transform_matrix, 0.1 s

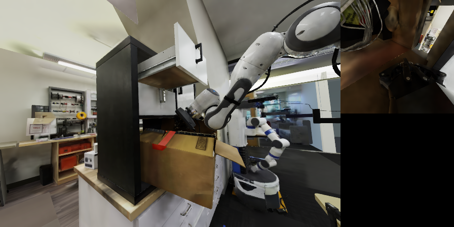R 784 -107 307, 82 -17 -55, 58 19 79, 1. Camera 380 524 370, 57 -82 5, -82 -57 -5
matrix: 0.028 0.578 0.816 0.784 0.966 0.195 -0.171 -0.107 -0.258 0.793 -0.553 0.307; gripper: 0.001

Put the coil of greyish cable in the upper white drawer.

matrix: 0.005 0.566 0.825 0.763 0.959 0.231 -0.164 -0.109 -0.283 0.792 -0.541 0.311; gripper: 0.000
